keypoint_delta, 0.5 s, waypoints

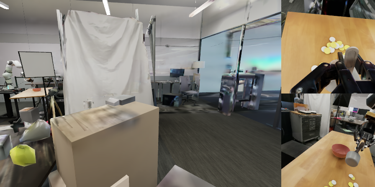R -2669 399 3335, -18 58 79, 93 -17 34, 20. Camera 615, 0 20 98, 100 0 0

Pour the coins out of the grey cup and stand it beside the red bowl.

R634416484539588356488598362
